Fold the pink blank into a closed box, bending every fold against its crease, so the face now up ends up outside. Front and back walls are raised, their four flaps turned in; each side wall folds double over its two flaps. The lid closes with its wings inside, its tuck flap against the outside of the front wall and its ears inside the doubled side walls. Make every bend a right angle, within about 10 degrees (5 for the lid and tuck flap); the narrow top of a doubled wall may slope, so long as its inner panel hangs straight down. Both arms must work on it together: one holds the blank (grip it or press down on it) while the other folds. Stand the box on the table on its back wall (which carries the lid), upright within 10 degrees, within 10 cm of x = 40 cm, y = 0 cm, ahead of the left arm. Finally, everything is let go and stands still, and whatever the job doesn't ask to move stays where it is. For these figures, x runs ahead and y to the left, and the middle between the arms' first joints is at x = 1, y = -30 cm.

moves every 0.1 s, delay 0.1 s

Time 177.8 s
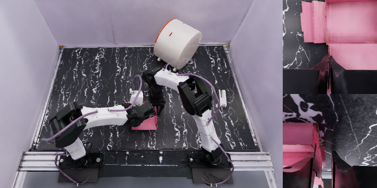C559 R518737367502598480600499504024 L486728359492575566599512498001

R500499498
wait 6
R501499498
R501499497
R501499498
hold
hold
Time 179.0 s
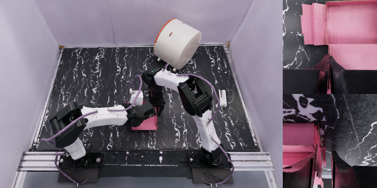C559 R518737366503598480600498504024 L486728359492575566599512498001

hold
R500499504501500500500
R500498508502500500500
R499498511503500500500
R499497514505500500500
R498497516506500501500
R498496519507500501500
R498496522508500501500
R497496524509500501500
R497496523509500501500
R497496521508500501500
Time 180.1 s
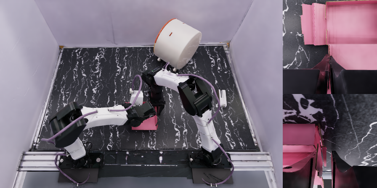C559 R518737367503598481600498504024 L486727359493575566599512498001

R497497519508500501500
R497497519507501502500
R496496519507501502500
R496496519507501502500
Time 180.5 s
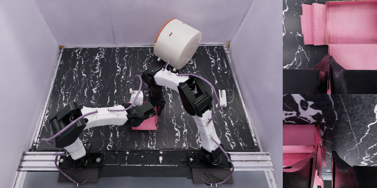C559 R518737367504598482600497505024 L486727359493575566599512498001

R495497517507500502500
R497498512505500501500
R500500507
R501500504
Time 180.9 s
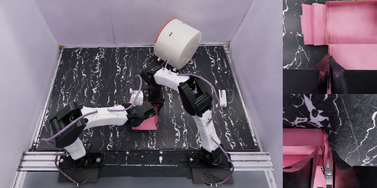C559 R517736371502599487600498505024 L486727359493575566599512498001

R501500502
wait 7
R500501502501500500500
R499502505503500500500
R499502505503500501500
R499503505504500501500
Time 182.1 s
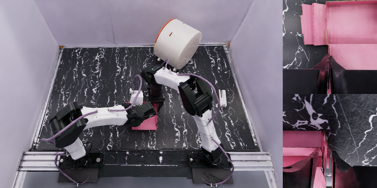C559 R517736372502599490600498504024 L486727359493575566599512498001

R500504504504500500500
R501505502503500500500
R503506500
R503505497
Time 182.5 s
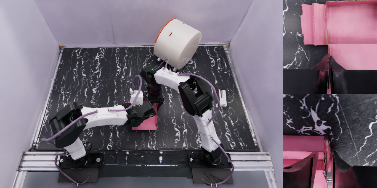C559 R516737374501600493600499505024 L486727359493575566599512498001

R504504496
R505504495 L500500498
R505504494 L500500497
R505504494 L500500497
R504504495 L500500498
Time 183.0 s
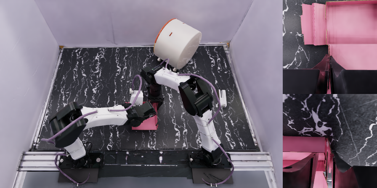C559 R516737374500600494600500505024 L486727359493575566599511498001

R504504496 L499501498
R503504496 L499501498
R503504496 L499501498
R503504496
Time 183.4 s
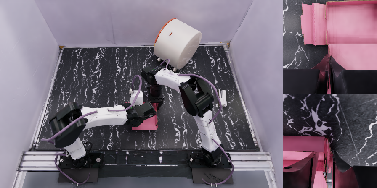C559 R516737374500600495600501505024 L486727359493575566599511498001

R503503497
R503503497
R503503497
R503503497
R503503497
R503503497
R503503497
R503503497
R503503497
R503503497
R502503497
R502503497
R503503497
R503503497 L499500499
R502503497
R502502497
R502502497
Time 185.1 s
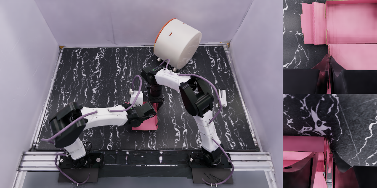C559 R516737374500600494600500504024 L486728358493575566599512498001

R503503497
R502503497
R502503497
R502503497
R503502498
R502502497
R502502497
R502503498
R502502498
R502502498
R502503498
R502503498 L499500499
R502502497
R502502497
R502503497
R502502498
R502502498
R503497498500500498500
R503492499501500498500
R503486500504500499500
R503481502507500499500
R502478504509500500500
R497478507509500502500
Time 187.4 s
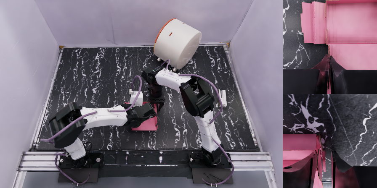C559 R519737373504600494600497504024 L486727358492574566599512498001

R493475512511500504500 L501502500
R491473513511500505500 L501502500
R488471514512500506500 L502502499
R484469515513499508500 L504501500
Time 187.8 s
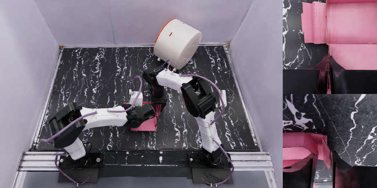C559 R522736372508600497600492504024 L485727358491574566599513498001

R483469515513499508500 L505501500
R482470514512499509500 L505501501
R482474513511500509500 L505501501
R482477512509500509500 L505501501
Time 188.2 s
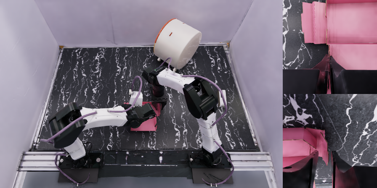C559 R522733373509600501600491504024 L485727358491574566599513498001

R482479512508500509500 L505501500
R481479512508500509500 L505501500
R481479512508500509500 L504501500
R482480511508500509500 L503501500
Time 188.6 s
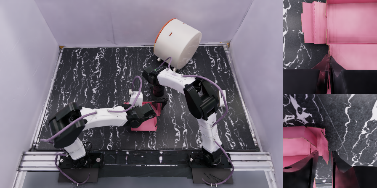C559 R522732373509600502600491504024 L485727358492574567599513498001

R484483511507500508500 L502501500
R487489510505500506500 L502501500
R491496507502500504500
R495502503
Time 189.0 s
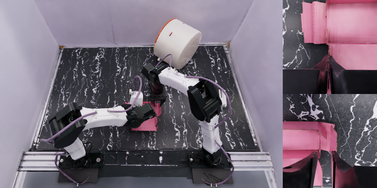C559 R518726376502600509600497504024 L486727358493574567599512498001

R499504499
R500504499
R501504499
R501504499
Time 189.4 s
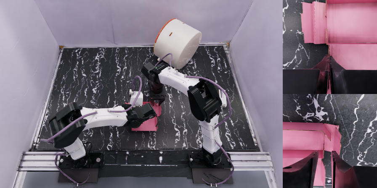C559 R517726376501600509600499504024 L486728358493575566599512498001

R501504499
R501504499
R501504499
R501504499
R501504499
R501503499
R501503500
R501502500
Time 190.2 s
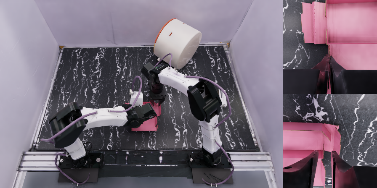C559 R517727376502600508600498504024 L486728358492575566599512498001

hold
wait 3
R502504505503501500500
R502509510506502500500
R502512512506502500500
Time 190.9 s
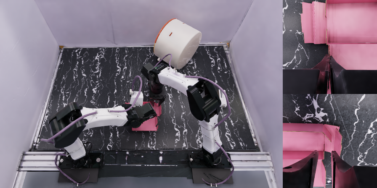C559 R517727377501600509600499504024 L486727358493575566599512498001

R503516510505502499500
R504516505503501499500
R504517502
R503515498
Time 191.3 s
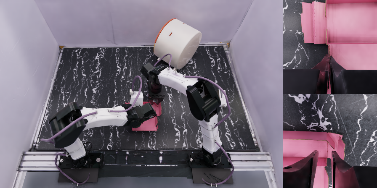C559 R516730379499599513600500503024 L486727358493575566599512498001

R501512496
R499510494
R499510493500501497500
R498510493499501497500
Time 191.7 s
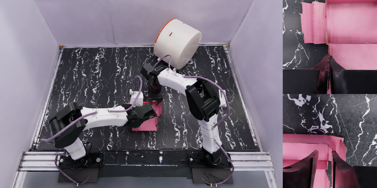C559 R515731379499599514600501503024 L486727358493575566599512498001

R498509494499501497500
R501508496
R502505498
R504499499
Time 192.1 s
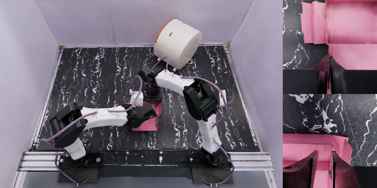C559 R514732378500599513600500503024 L486727358493575566599512498001

R507496498
R510488495501501500500
R514482493501501502500
R524480491499500509500
R530479490498500514500
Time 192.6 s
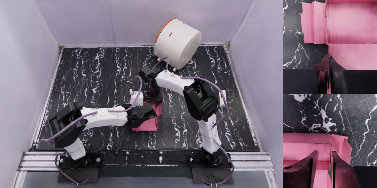C559 R515732376500599512600500503024 L486727358493575566599512498001

R532480494498500517500
R520484500500499515500
R509492498501496517500
R503498495500495521500
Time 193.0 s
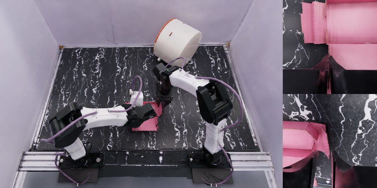C559 R524728375489599509599511498024 L486727358493575566599512498001

R501502493500495523500
R499500498502497523500
R495496503505497518500
R490495503505496514500
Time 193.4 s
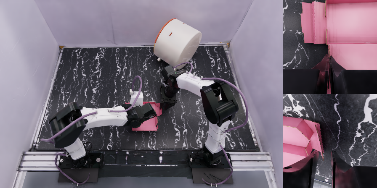C559 R526732372473596504596528497024 L486727358493575566599512498001

R490495503505496511500
R493498502505497509500
R497499500504498506500
R498501499503498505500
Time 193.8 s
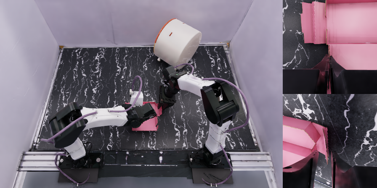C559 R524733373466594506594534499024 L486727358493575566599512498001

R497501500503498504500
R498501499503499504500
R499501498502499503500
R500500496501499503500
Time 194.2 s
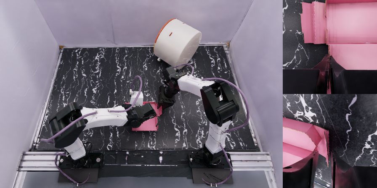C559 R523733374465593507594535500024 L486727358493575566599512498001

R500499497501499502500
R500499497501499502500
R500499497501499502500
R500498497
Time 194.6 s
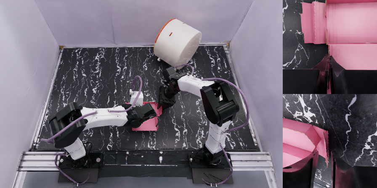C559 R523734374465593507594535500024 L486727358493575566599512498001

R499497498
R499495500502499502500
R499495502502499502500
R499495502
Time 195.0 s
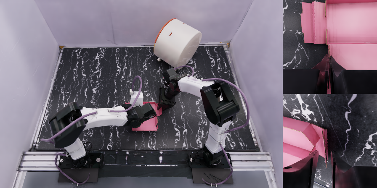C559 R523734373463593507593537501024 L486727358493575566599512498001

R500498501
hold
hold
hold
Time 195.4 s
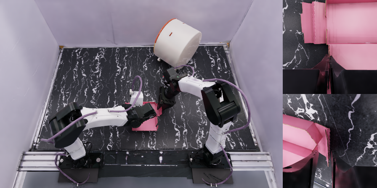C559 R523733373463592508593537502024 L486727358493575566599512498001

R501501501500500501495
R501502501500500503495
R502502501500500504495
R501503500500500505495
R500501500500500504495
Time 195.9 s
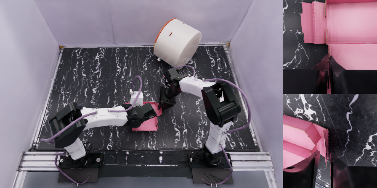C559 R524734373461592507592539501018 L486727358493575566599512498001

R498499500500500503495
R498498501501500501495
R499499501501500501495
R499499501500500501495
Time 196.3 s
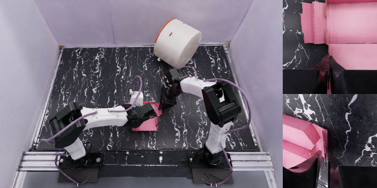C559 R523734373458591508591542501010 L486727358493575566599512498001

R499500500500500500495
R500500499500500500495
R500501500500500500495
hold
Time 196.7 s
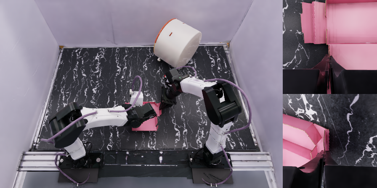C559 R523734373458590508591542502001 L486727358493575566599512498001

hold
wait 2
R500501500500500492499
R500501499500500484499
R499501500500500477499
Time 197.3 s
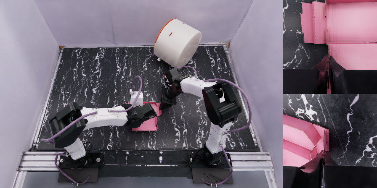C559 R524734373461592508592539502001 L486727358492575566599512498001

R498501501500500473499
R500505500499501471499
R505511497497503469499
R508512496497503467499 L502500499
